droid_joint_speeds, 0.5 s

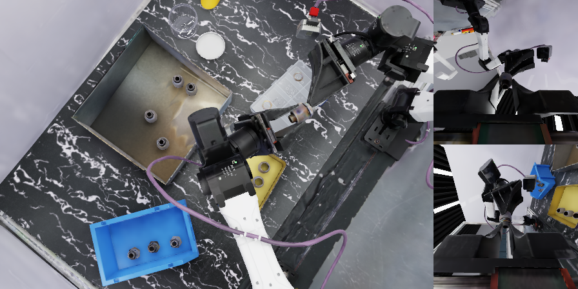R joints 10 57 39 21 -58 90, 233 -96 335, 38 93 1, 5 -1 -100, 18. L joints -32 103 98 -55 65 -105, 241 -46 330, -31 -88 -36, 86 -42 30, 32. Camera 274 166 1027, 8 -11 -99, -80 -59 0

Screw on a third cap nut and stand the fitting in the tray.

[0.00, 0.00, 0.04, -0.11, -0.03, -0.27, 1.00, 0.00, 0.00, -0.01, 0.01, 0.00, 0.00, 1.00]
